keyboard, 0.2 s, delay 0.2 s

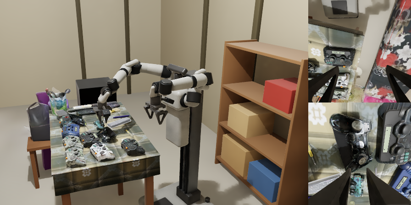R -313 717 1617, 0 100 -1, -91 0 -41, 30. L 7 605 1395, 0 100 0, 55 0 -83, 89. Base. Camera 816, 0 34 94, 100 0 0

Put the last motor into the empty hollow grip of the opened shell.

esc
